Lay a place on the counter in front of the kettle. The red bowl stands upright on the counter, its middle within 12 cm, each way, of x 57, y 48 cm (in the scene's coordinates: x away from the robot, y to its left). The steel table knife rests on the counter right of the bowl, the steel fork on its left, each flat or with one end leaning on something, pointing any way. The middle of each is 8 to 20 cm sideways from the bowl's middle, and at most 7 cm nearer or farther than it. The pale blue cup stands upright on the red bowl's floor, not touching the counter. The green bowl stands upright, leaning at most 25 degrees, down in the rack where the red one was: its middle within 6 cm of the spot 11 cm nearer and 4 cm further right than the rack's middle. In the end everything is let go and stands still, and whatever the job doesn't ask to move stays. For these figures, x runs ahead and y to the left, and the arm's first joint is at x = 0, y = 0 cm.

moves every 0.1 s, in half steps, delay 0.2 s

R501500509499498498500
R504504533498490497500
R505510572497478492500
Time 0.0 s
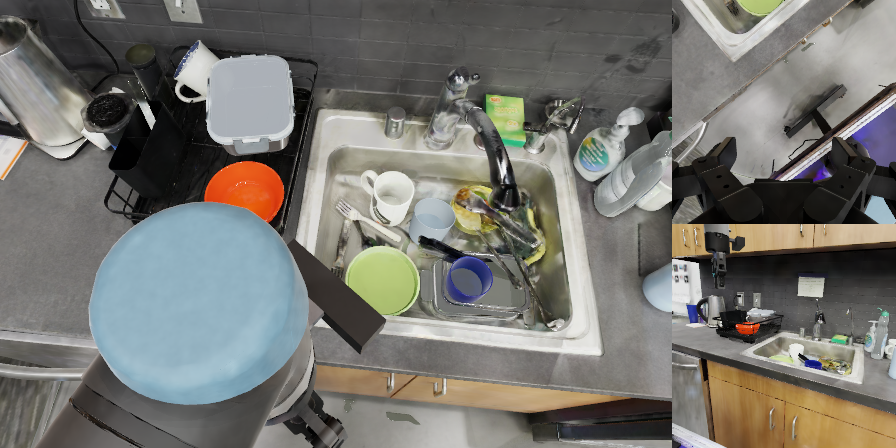C564 R489615259499600497573499432085

R503520621494464487500
R494536670494448483500
R473558716492436477500
R445584753493426474500
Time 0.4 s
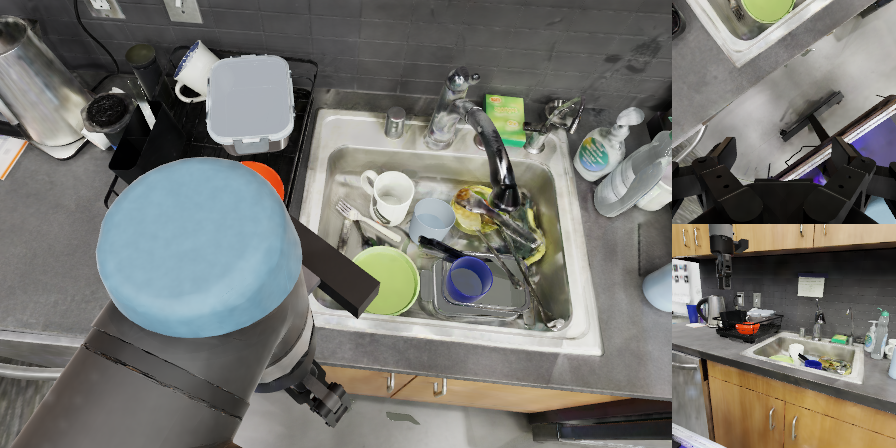C564 R490617272504600496581494442085

R447574704493440478500
R416598719495436477500
R384622725494434475500
R399602677494446480500
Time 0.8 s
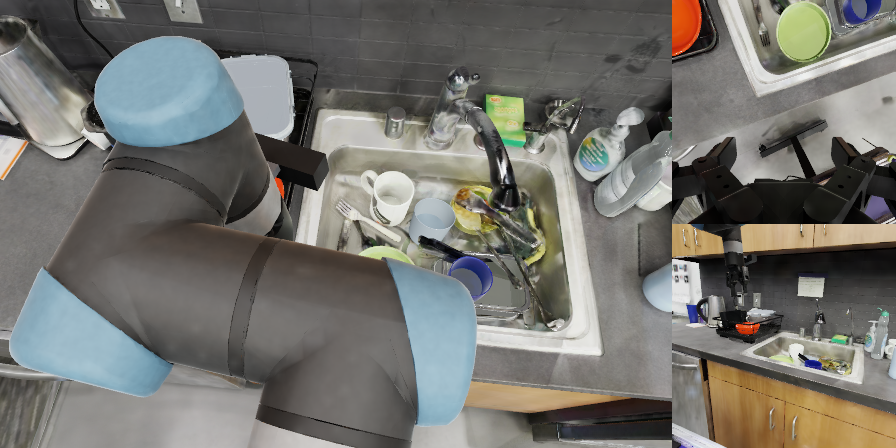C564 R483626299515599496593484467085

R367626686495442477500
R342646680497440476500
R368620640497452481500
R351634635497450481500
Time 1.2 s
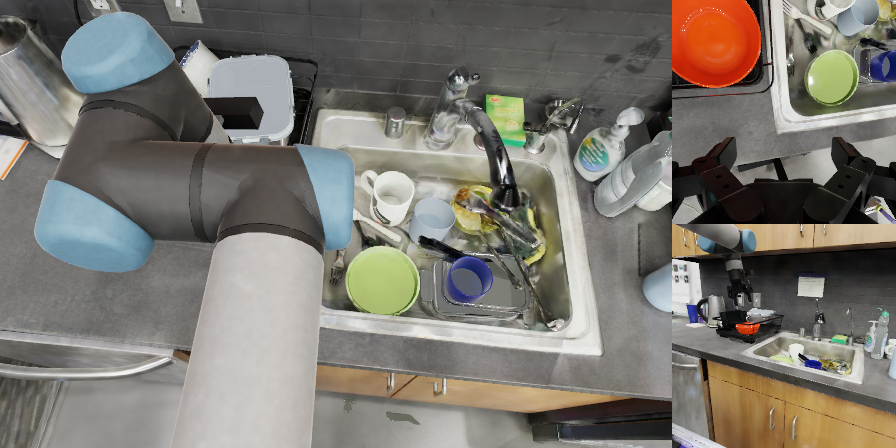C564 R469640323525597499596475490085

R348636615498452482500
R351632601498456482500
R376612576499464487500
R412580548498476489500
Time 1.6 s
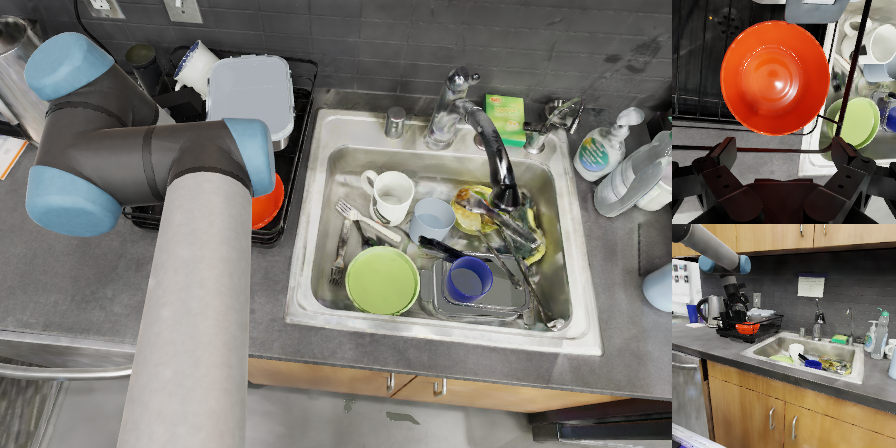C564 R453654336532595504595468507085

R446550527498486494500
R471528514498492497500
R487516506
R494510502
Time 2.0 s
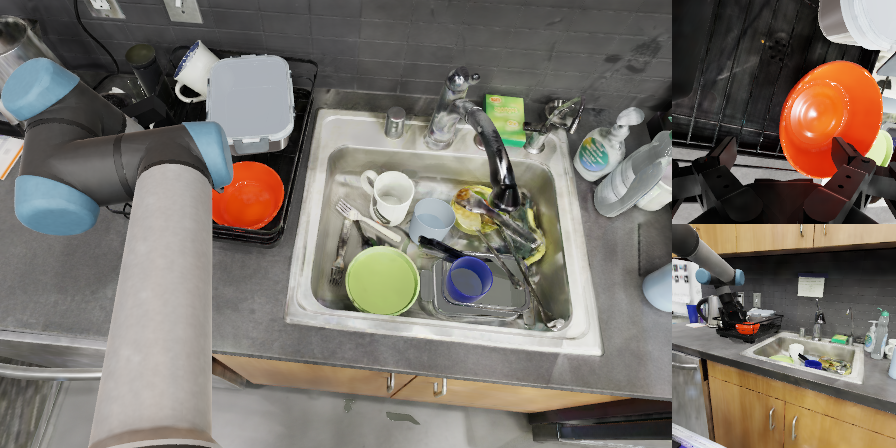C564 R443663342535594506592465516085

R496506500
R497506499
hold
hold
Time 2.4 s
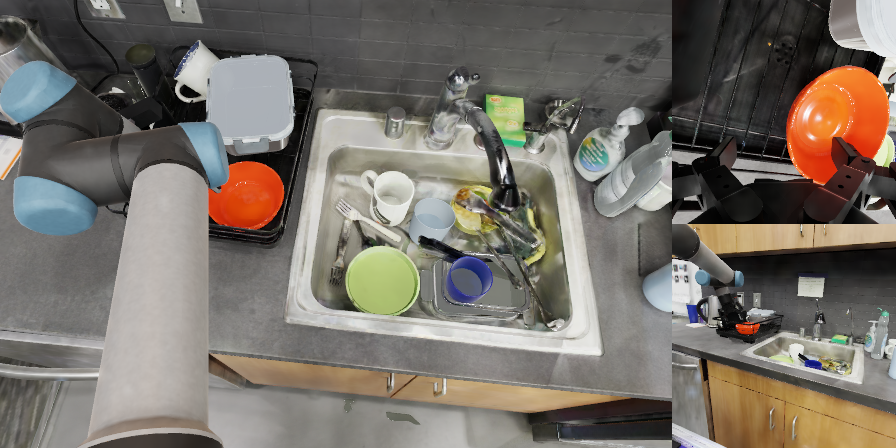C564 R442664342535593506592464518085

hold
hold
hold
R504504500500500500460
R507508500500500500460
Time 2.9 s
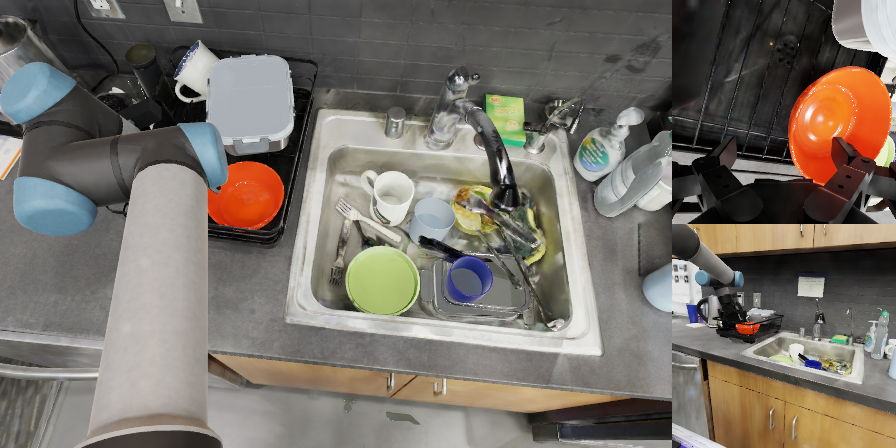C564 R442664342535593506592464518085

R510512501500500500460
R511514502
R513516501500502500460
R513516501500502500471
